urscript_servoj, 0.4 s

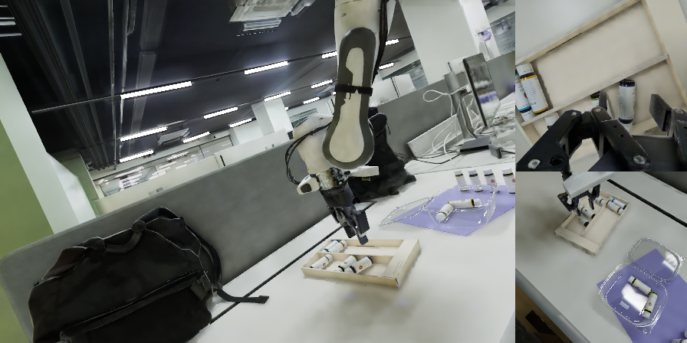R joints 3 29 6 -124 -23 154 -42, 559 83 88, 6 -13 -99, -94 32 -10, 46. Camera 75 582 391, 86 -51 -6, -49 -79 -38
servoj([0.0589, 0.5134, 0.1075, -2.1589, -0.4064, 2.6824, -0.7397])
rq_move(113)

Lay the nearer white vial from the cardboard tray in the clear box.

servoj([0.0946, 0.5291, 0.1362, -2.1711, -0.3825, 2.8084, -0.6840])
rq_move(114)
